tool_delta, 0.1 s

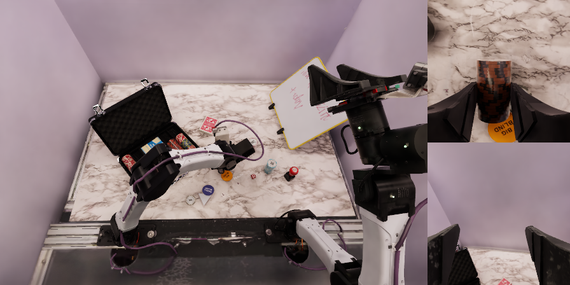R 244 308 358, -27 -42 86, 88 24 40, 83. L 46 861 425, -15 77 62, 97 0 23, 40. Camera 889, 2 86 51, 100 -2 0

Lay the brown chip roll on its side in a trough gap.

R500500500 L514499485500501500490
